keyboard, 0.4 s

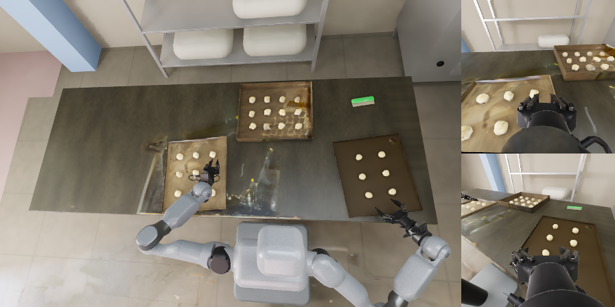R 555 1570 266, -38 59 72, 89 1 46, 89. L -326 1633 560, 9 58 81, 100 -1 -10, 31. Camera 1725, -13 93 34, 99 14 0

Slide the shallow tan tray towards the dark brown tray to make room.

L> d45 f24 w43 q5 x1
